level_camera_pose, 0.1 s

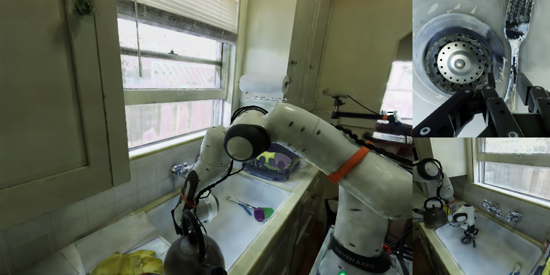R -33 765 792, 0 100 7, -31 -6 95, 32. Camera 609, 1 28 96, 100 -3 0
R492691448500600507469494595032

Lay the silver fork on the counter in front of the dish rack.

R489695450498600508470492595032
